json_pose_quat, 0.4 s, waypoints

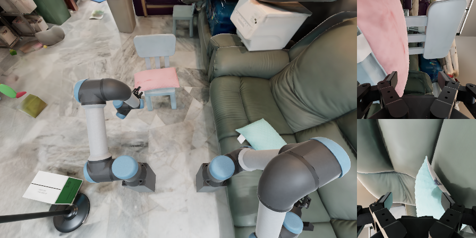R -109 -677 549, 73 -65 -21, -5 26 -96, 81. L 715 312 406, 89 -46 3, -2 3 100, 68. Camera -181 -29 1494, 49 1 -87, 1 -100 0
{"right": {"position": [-0.109, -0.677, 0.549], "rotation": [0.302, -0.258, 0.735, -0.550], "gripper": 0.081}, "left": {"position": [0.715, 0.312, 0.406], "rotation": [0.616, 0.593, 0.365, 0.367], "gripper": 0.068}}

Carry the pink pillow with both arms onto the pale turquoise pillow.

{"right": {"position": [-0.109, -0.677, 0.550]}, "left": {"position": [0.724, 0.424, 0.341], "rotation": [0.592, 0.548, 0.403, 0.432]}}
